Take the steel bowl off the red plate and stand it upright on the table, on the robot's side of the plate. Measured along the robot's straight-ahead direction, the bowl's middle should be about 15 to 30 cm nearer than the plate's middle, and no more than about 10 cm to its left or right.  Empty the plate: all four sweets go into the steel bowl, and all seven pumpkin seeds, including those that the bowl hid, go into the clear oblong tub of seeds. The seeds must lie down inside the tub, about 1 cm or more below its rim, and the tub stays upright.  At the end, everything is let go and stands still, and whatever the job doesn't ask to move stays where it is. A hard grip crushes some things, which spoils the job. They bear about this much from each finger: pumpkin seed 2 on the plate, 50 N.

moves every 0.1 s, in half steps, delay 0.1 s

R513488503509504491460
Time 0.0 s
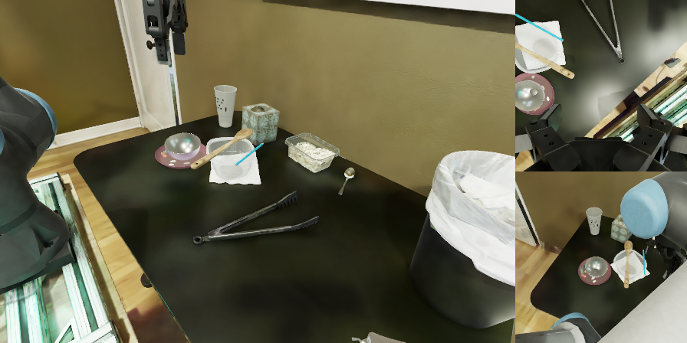C535 R462528373501600500497500400085

R526478503519508484460
R542462503530512471460
R549456500535514467463
R556444501540514460479
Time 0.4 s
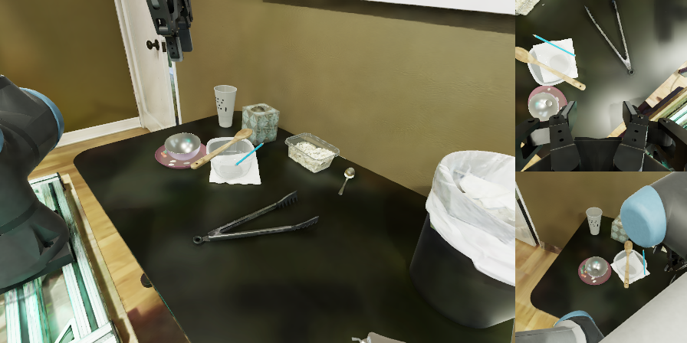C535 R469522374516598515492516402045

R560438499543514456487
R565430496545514451500
R568426493544514449500
R566422489542512445500
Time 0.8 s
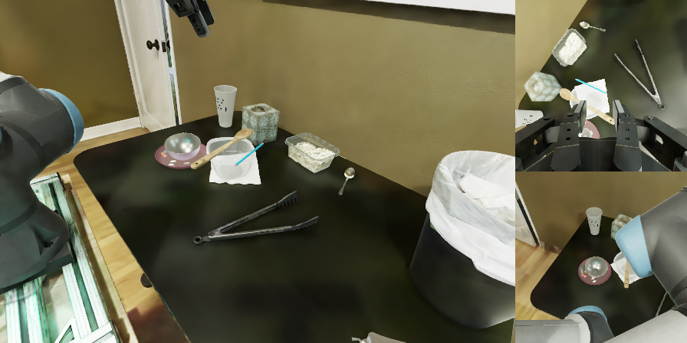C535 R481508373546581537493544411032

R563420486541510444500
R554416482538506443500
R549414478537504444500
R536416473534500447500
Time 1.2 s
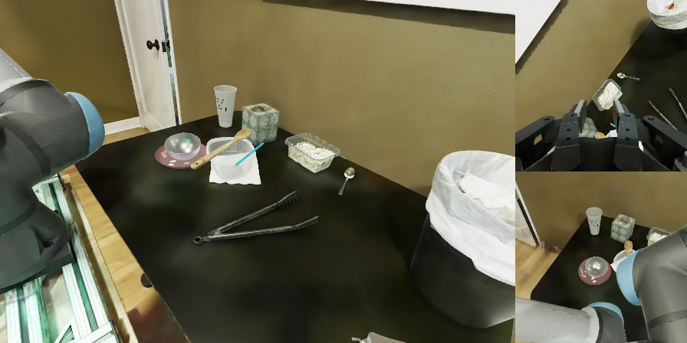C535 R491492370572548550510565424032

R528420470533498450500
R513422469529494452500
R504424469527492455500
R487426471520488461500
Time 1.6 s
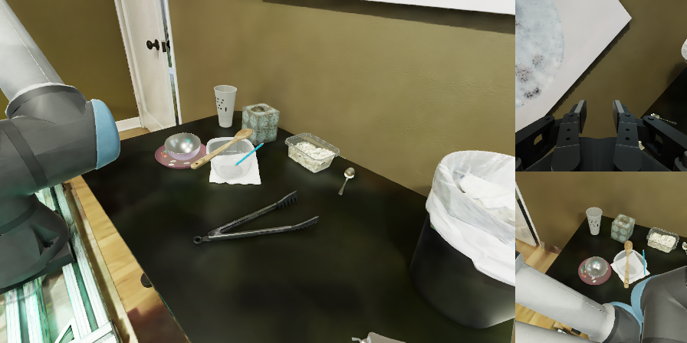C535 R495477365580513559534571438032

R478428473519484466500
R464432482511482472500
R457438490504480478500
R449444510495480487500
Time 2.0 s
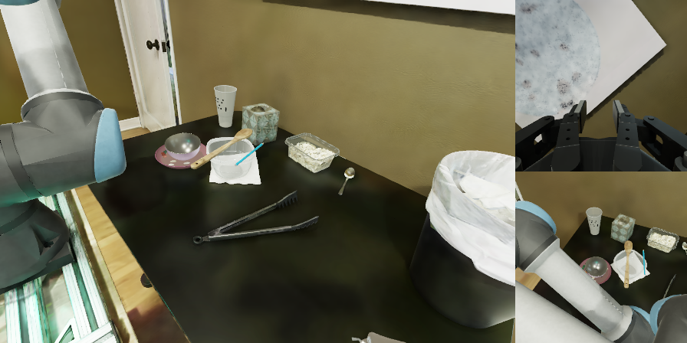C535 R489464362574494567553567448032

R446442522490480489500
R449448555479488497500
R449450577469494500500
R449452613460502500500
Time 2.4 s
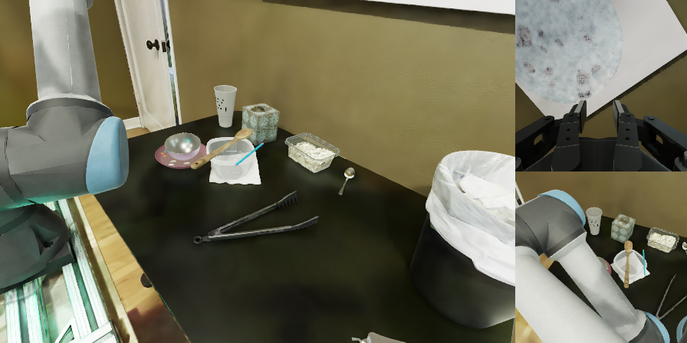C535 R480454370567499574560559446032

R450450628457504499500
R457452641453510501500
R463450635454514503500
R482454628451518509500
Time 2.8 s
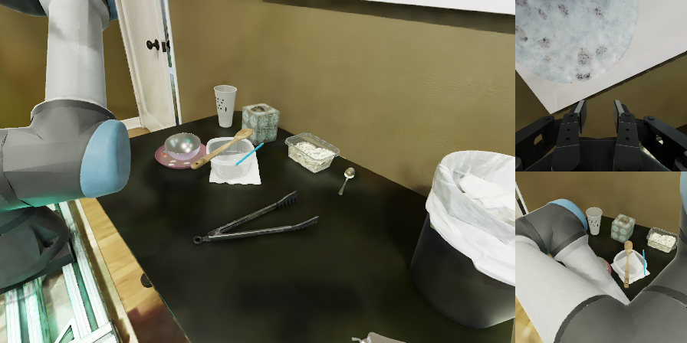C535 R472445393571520568557541428032

R494456622452518515500
R508460601450516525500
R511460584454514532500
R515462557455514540500
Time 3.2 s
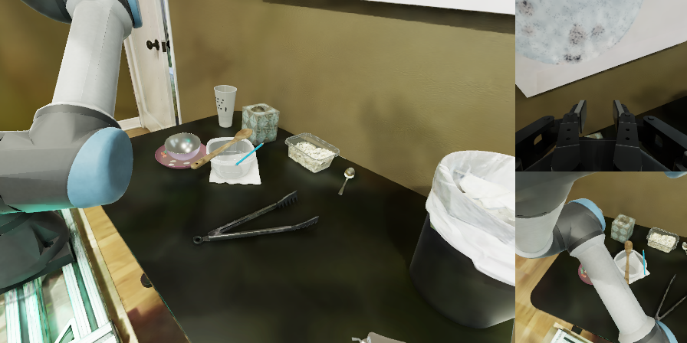C535 R471437413572548550545522413032

R515464544458516546500
R515470526463516547500
R514474515465516547500
R513482503471516544500
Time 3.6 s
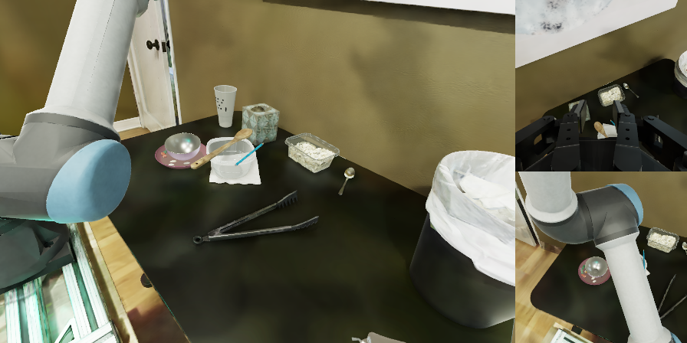C535 R474431420555580524530508405032

R510486497471516544500
R508492489478514540500
R506496486482514536500
R504502482488512526500
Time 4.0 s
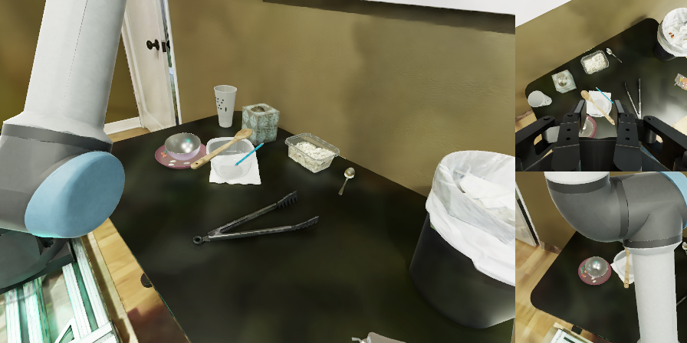C535 R476430419537593508521500402032

R503504483492510520500
R503502487496504511500
R502498495
R501496497
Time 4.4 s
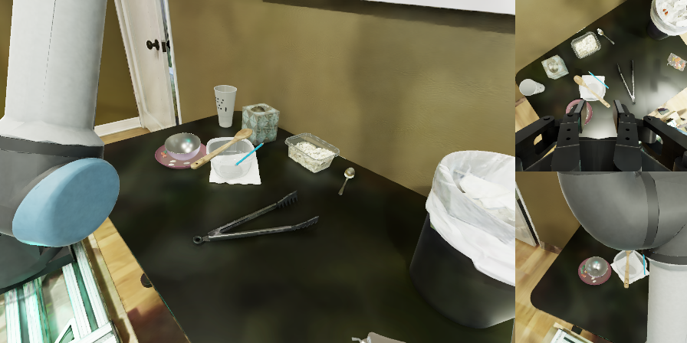C535 R476431417528596503517498402032

R499496498
R499496498
hold
hold
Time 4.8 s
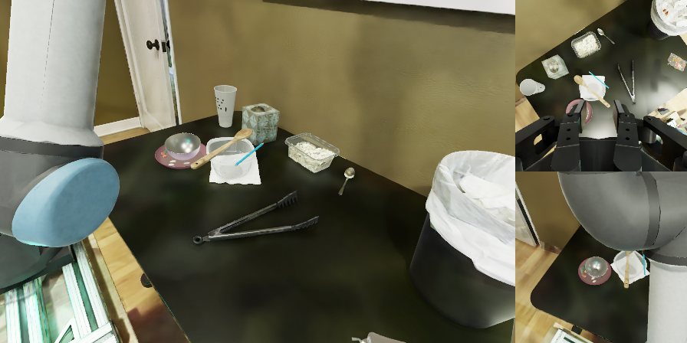C535 R476431417528596503517498402032

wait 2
R502528530493502504500
R507612608472504512500
R506730694445510521500
R503690653455508518500
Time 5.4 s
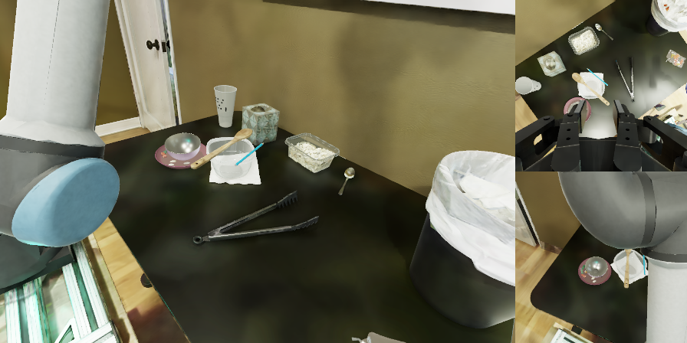C535 R477448433522597488515485402032

R493742651446510518500
R484788638438512520500
R483756618445510516500
R480718571456508511500
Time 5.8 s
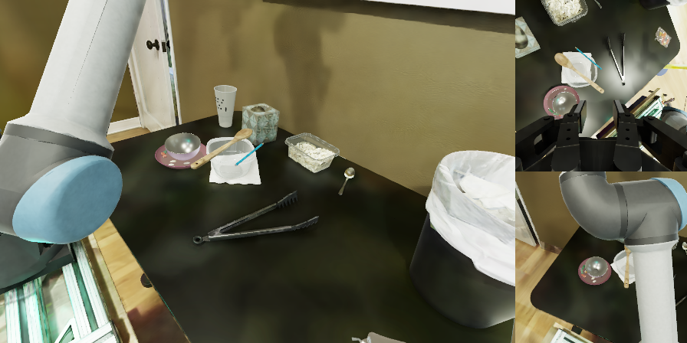C535 R475497459509588452512452413032

R483652538470504506500
R486628530473504505500
R494534510492502502500
R497506504
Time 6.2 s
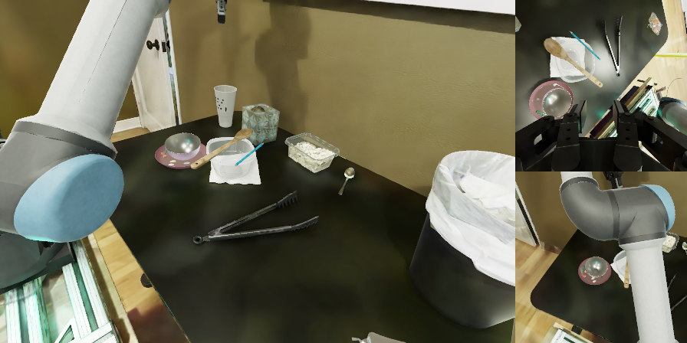C535 R473514463506581442512442419032

R499506503
R498508501
hold
hold
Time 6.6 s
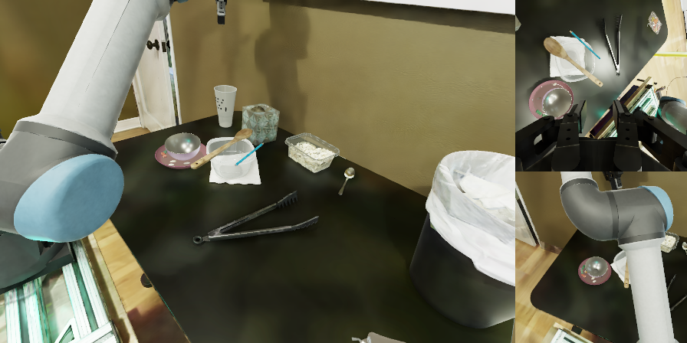C535 R473515463505581442512441420032

hold
hold
R496508500
R491518500502498499500
R479546497507498501500
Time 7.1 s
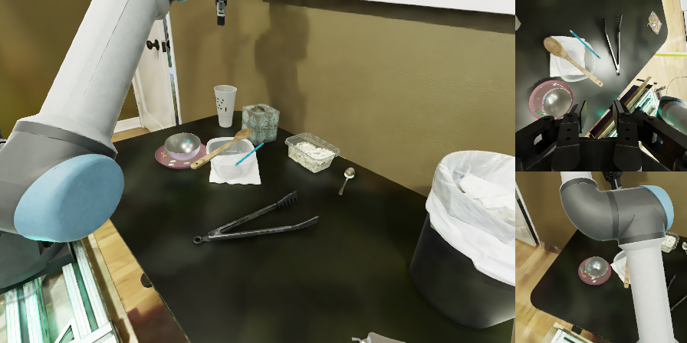C535 R472517464505581442512441420032

R469566496512496501500
R456596493519496502500
R448610495523492502500
R441626494529492504500
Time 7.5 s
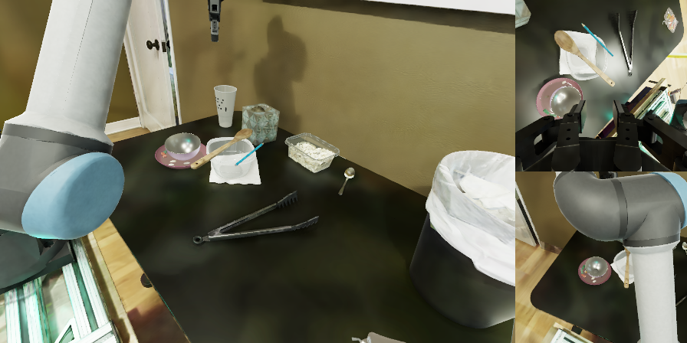C535 R466533463506587450514450415032

R439628495531490504500
R440630492534490505500
R440630492534490505500
R442630491532490506500
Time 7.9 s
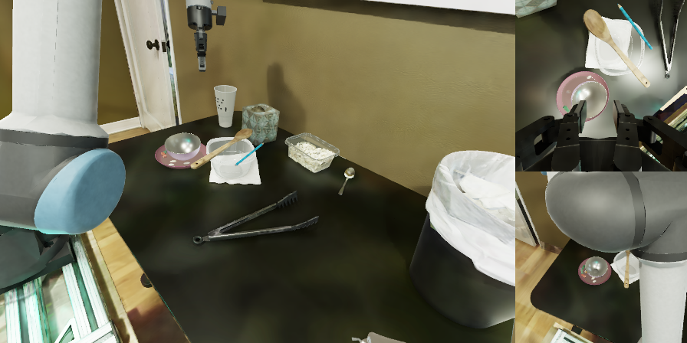C535 R455557462506595469521469407032

R445632492530492505500
R450632489523494506500
R453630486518496504500
R463612485508496503500
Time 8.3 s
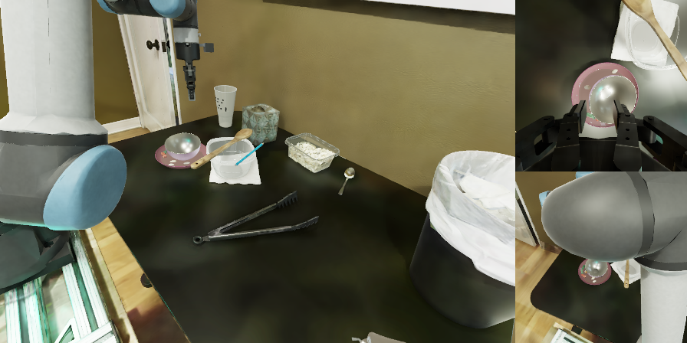C535 R446580460504599485526485405032

R470598486
R484568490
R488548490
R495522494
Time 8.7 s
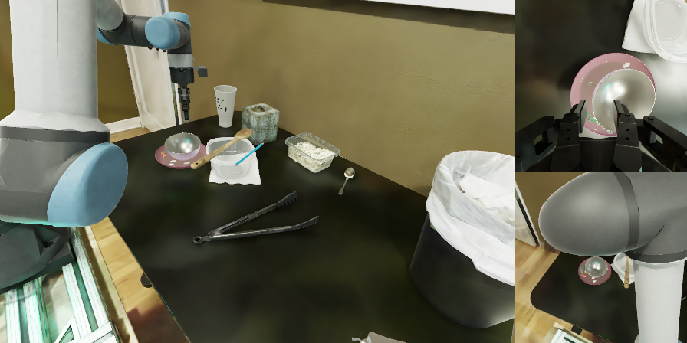C535 R442594458504599487527486405032

R497512495
R499506498
R499506498
R499504498
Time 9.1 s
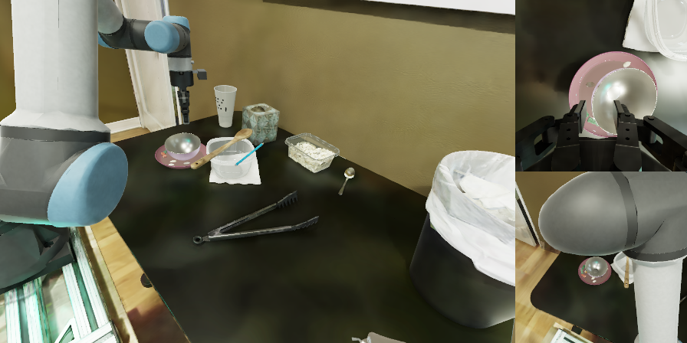C535 R441595458504599486527486405032

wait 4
R495510503
R488518504503500501500
R478544505505500502500
R470564504507500501500
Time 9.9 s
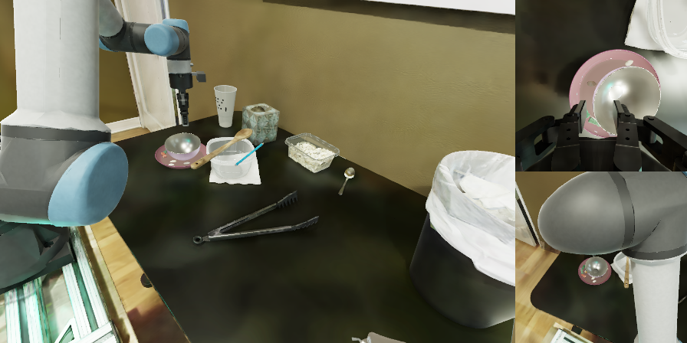C535 R440598458503599488527487404032

R478576500
R489572496
R500552496
R500536496
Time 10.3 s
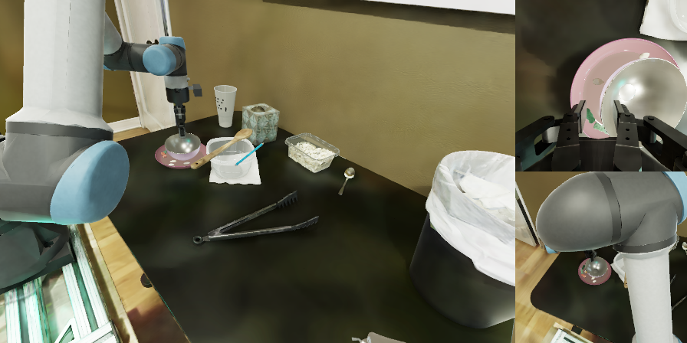C535 R437611458503599490527489404032

R501516497
R501508497
R500502500500500500468
R500500500500500500468
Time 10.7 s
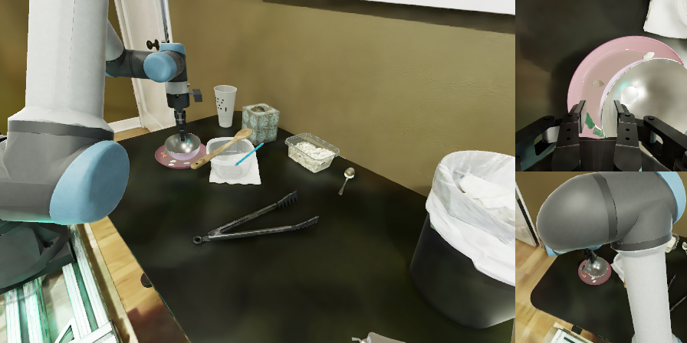C535 R437613458503599490527489404024

R500500500500500500469
R502500499500500500484
R500500500500500500494
R500500500500500500494
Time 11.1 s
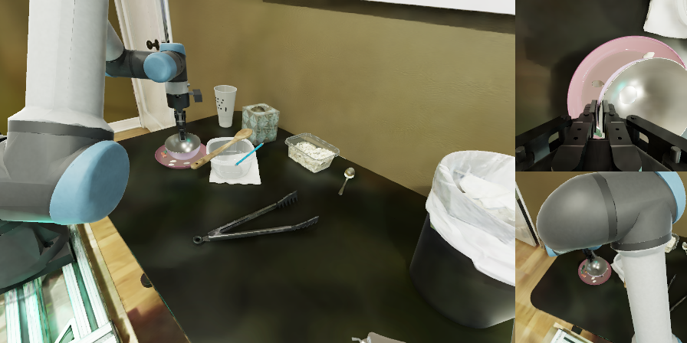C535 R437613458503599490527489404006

R500500500500500500494
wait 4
R500490500
R499480498
R492458497
R484440499
R482440500
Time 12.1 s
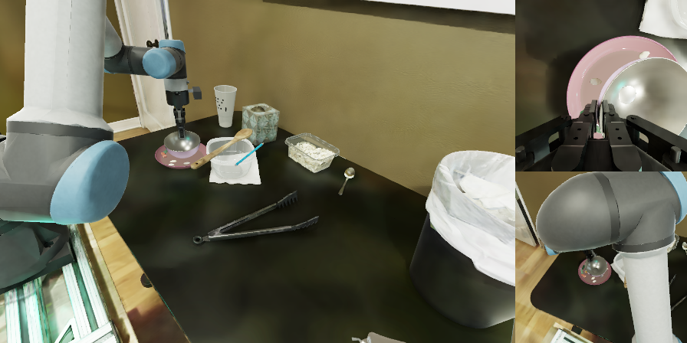C535 R436607457503599489527489404006

R485454501
R493474504
R496484504
R498492505
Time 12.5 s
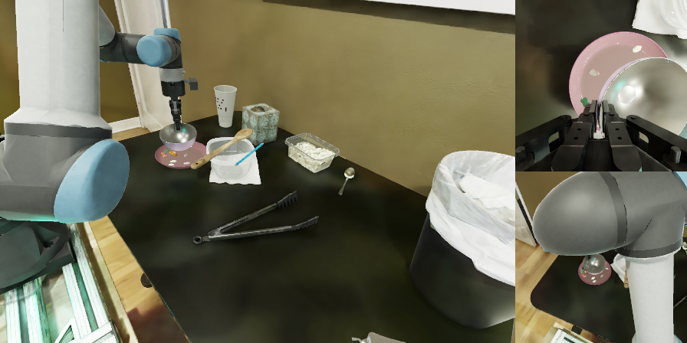C535 R434602457503599489527489404006

R498492505
R500492504
R499494503
hold
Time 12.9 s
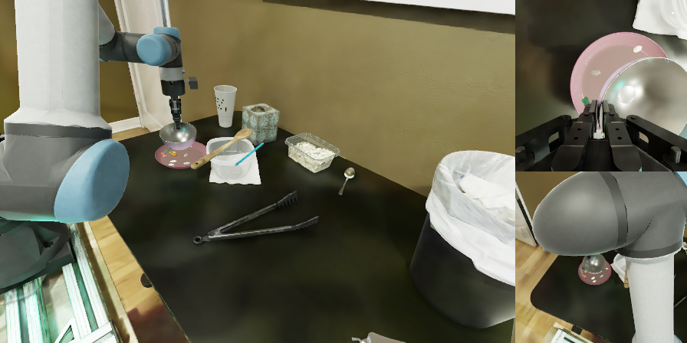C535 R434602457503599490527489404006

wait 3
R493496495
R487494487
R465494466496500500494
R449498447493500499494
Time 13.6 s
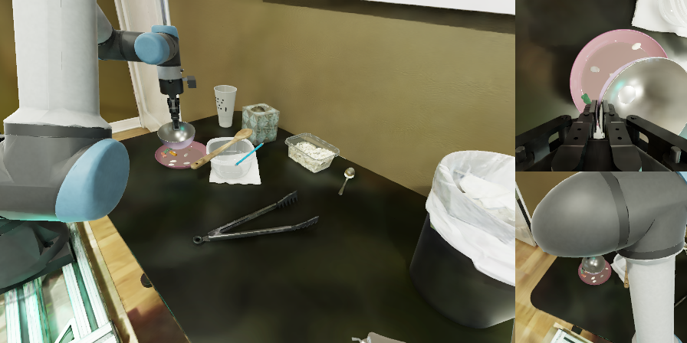C535 R432601455503599490527489404006

R426500425486500498494
R418500413484500499494
R411500408481500498494
R411502408484500499494
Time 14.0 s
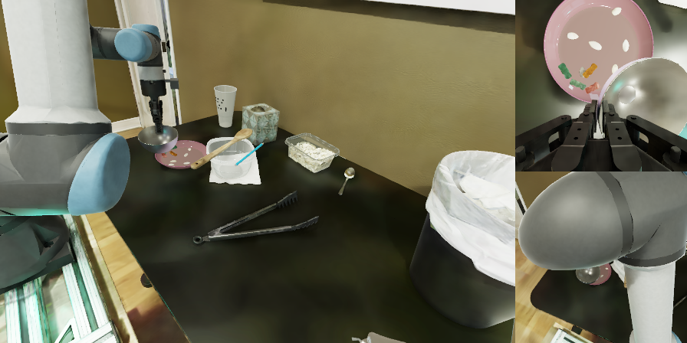C535 R415600439504598479527479406006

R419510415487500497494
R427516422491500500494
R449542443
R464566460
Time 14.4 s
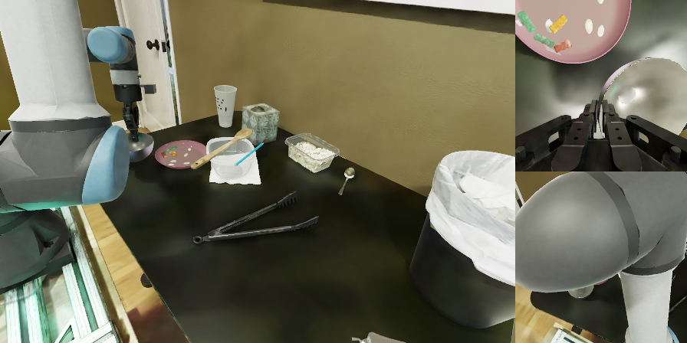C535 R404602428504597475527475407006

R486574480
R495564489
R502542495
R502532495
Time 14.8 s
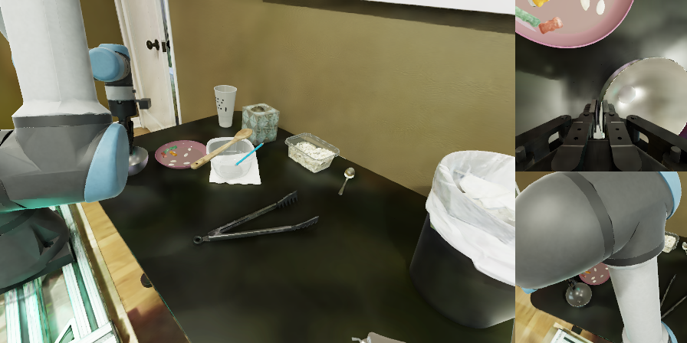C535 R402614426504597475527475407006

R502516495
R502512495
R501506493499498498515
R502506495499498498515
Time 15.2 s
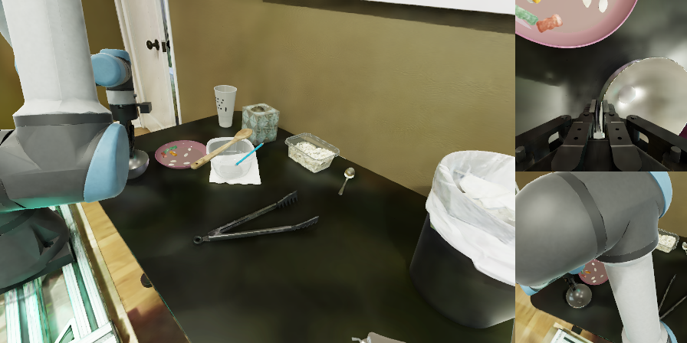C535 R402615426504597475527475407006

R502504495499498498515
R503504496497498499505
R502504495
R501502497
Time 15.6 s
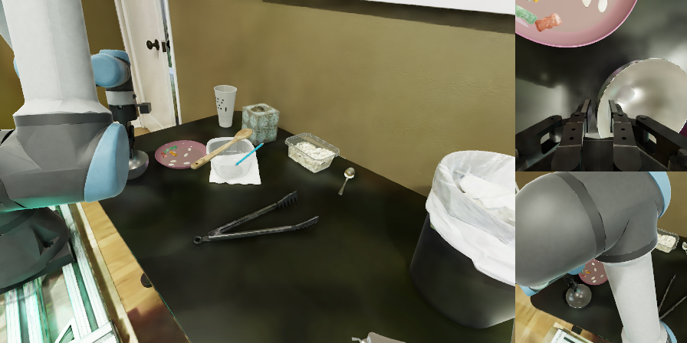C535 R402615425505596474528474408021

hold
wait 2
R499490503
R499478507
R507456519504508500500
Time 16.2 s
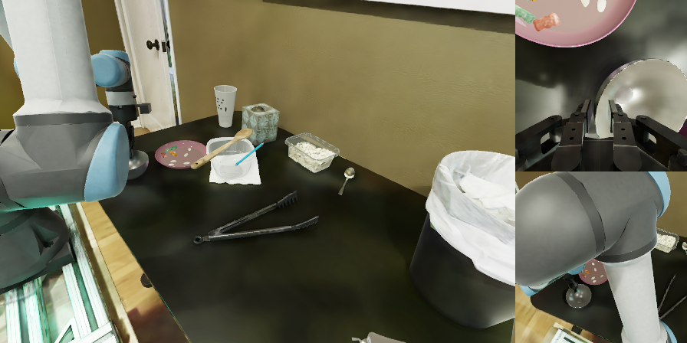C535 R402613426505596474528473408021

R518442531507518501500
R554448549516546501500
R581464562523570502500
R606484572532592497500
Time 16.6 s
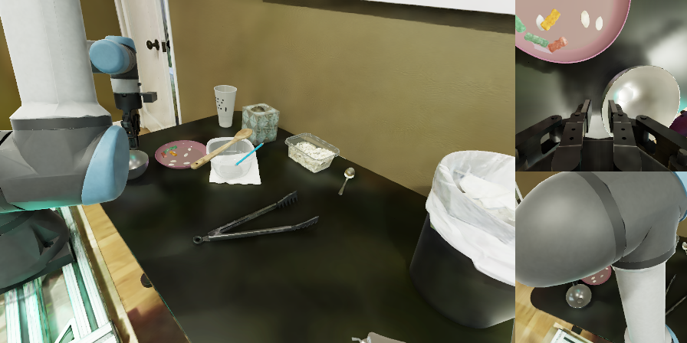C535 R412606435499599484498484401021

R611492574532598493500
R601510563524580490500
R590520553516560492500
R553528534509528496500
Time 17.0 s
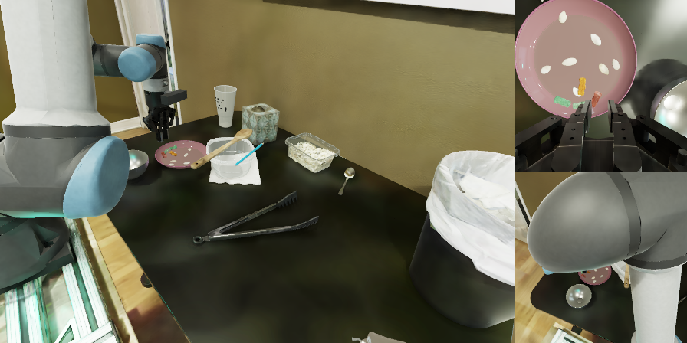C535 R428607444499600498456498410021

R530528519504512498500
R507520505
R505510502
hold
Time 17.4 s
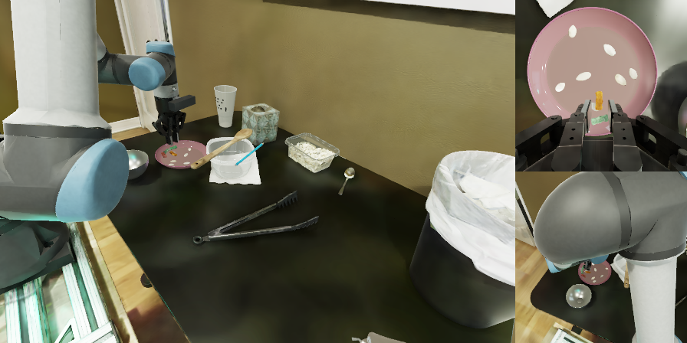C535 R431610447500600499451500413021

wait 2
R503510501500498500500
R503522501
R503548501500494500500
R502566499500492500500
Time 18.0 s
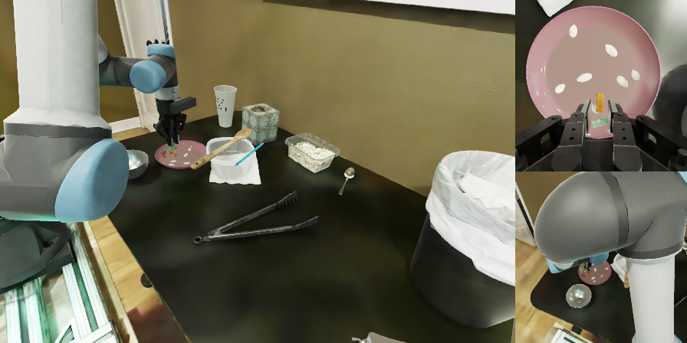C535 R432614447500600500452500412021

R501562497500494500500
R501546497
R501524497
R500516496
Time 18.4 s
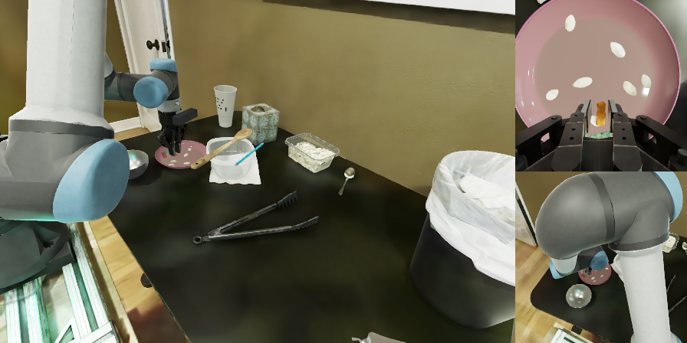C535 R432623447500600500455500411021

R501506497
R501504497
R501502497
R500502496
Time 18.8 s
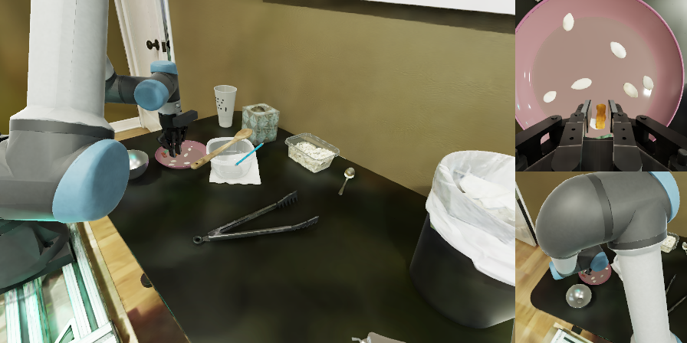C535 R432623447500600500455500411021

R500502496
R500502496
R500502496
R500502496
R500502496
R500502496
R500502496
R500502496
R500502496
R500502496
R500502496
R500502496
R500502496
R500500496
R500496496
R500496496
R499496498
R499498498500498500479
R499498498500496500479
R499498498500496500480
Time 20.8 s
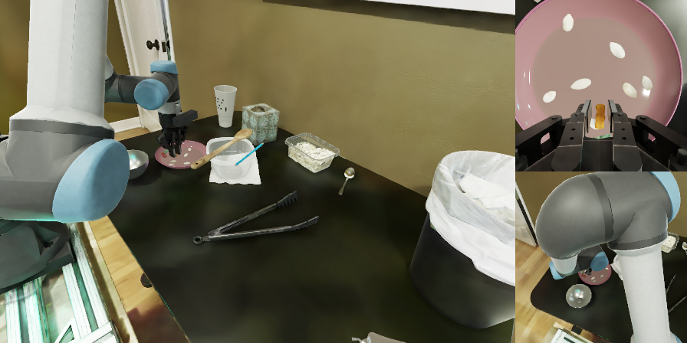C535 R432623447500600500455500410008

R500498500500498500493
R500498500500500500491
R500498500500500500491
R500486500500500500491
R500476500
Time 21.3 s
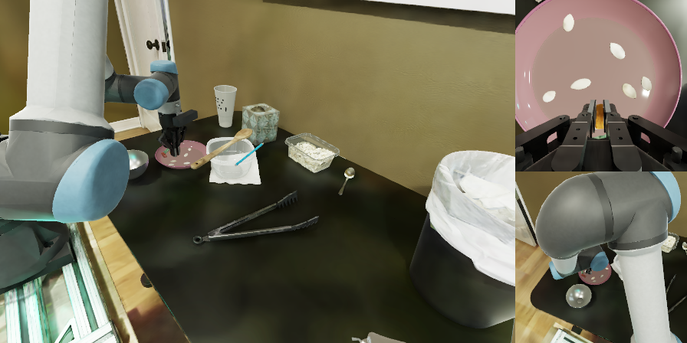C535 R432622447500600500456500410009

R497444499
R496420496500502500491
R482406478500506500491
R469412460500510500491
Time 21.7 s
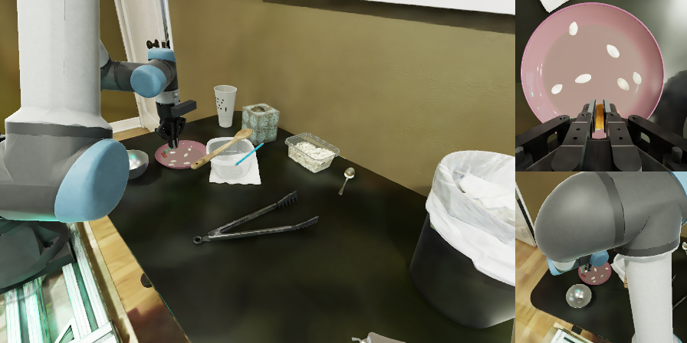C535 R431610446500600499454500411007

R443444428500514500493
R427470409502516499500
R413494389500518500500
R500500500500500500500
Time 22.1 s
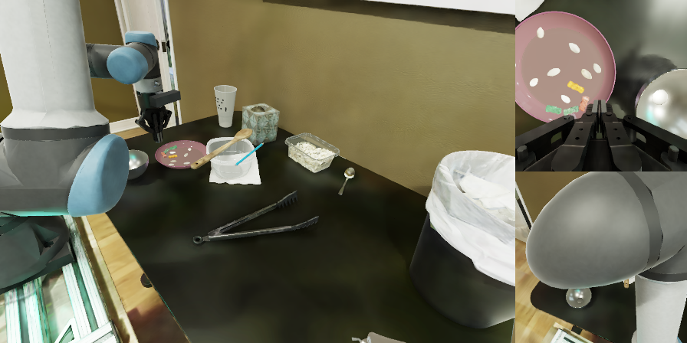C535 R418603429500600500446500416001

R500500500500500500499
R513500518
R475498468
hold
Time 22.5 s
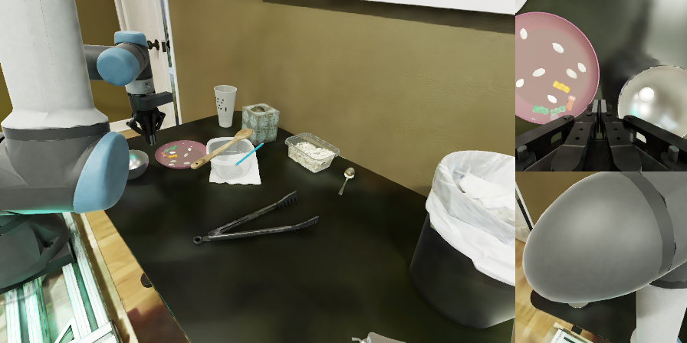C535 R419603430500600500446500416001

hold
hold
R507500510500488500518
R513500518500476500518
R525502532500442500518
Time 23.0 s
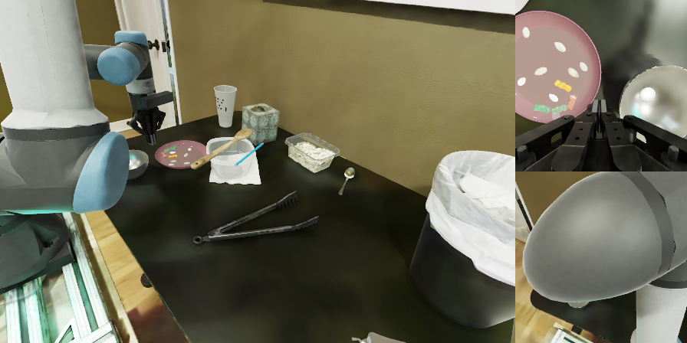C535 R421603432500600500455500411016

R531502540500416500506
R536506545500396500500
R534510541500396500500
R532524537498398501500
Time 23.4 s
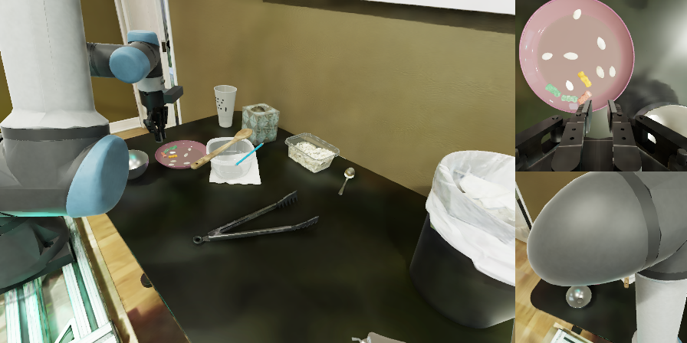C535 R426603439500600501507501400019

R531536536498400501500
R521540523498434501500
R510536511500466500500
R501520502500494500500
